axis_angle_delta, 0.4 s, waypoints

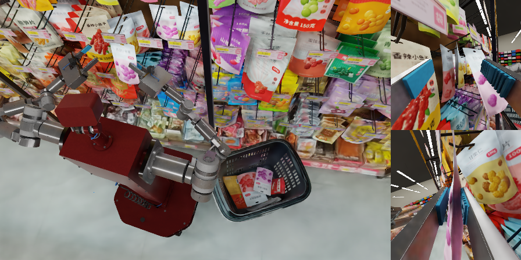R 376 94 1075, 27 91 32, 90 -12 -42, 18. L 365 287 1102, 66 -66 36, -69 -72 -6, 74. Base. Head 19 26. Camera -217 -476 2044, 35 20 -92, 31 -95 -9

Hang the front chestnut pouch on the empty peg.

right position: 0.0 0.0 0.0; rotation: 0.35 -0.28 0.89 0.2; gripper: 0.3
left position: -0.7 0.9 0.0; gripper: 7.4
base: 0.0 0.0 0.0
head: 0.0 0.1
